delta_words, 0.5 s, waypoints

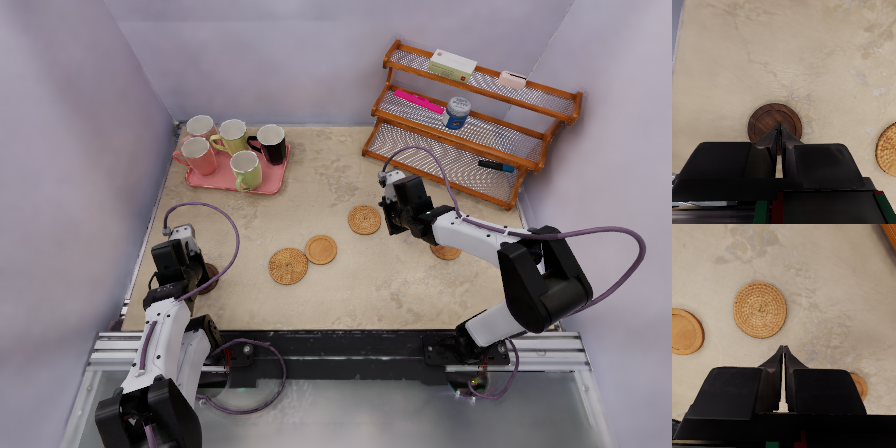R 153 796 442, -25 76 59, 92 -1 39, 0. L -357 826 303, -20 75 63, 95 0 31, 0. Camera 851, 0 88 48, 100 0 0

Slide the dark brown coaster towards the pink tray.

R left 56 up 7 away 21 tipaway 3 ccw 8 tipleft 2 L right 29 down 4 away 39 tipaway 5 cw 10 tipleft 1
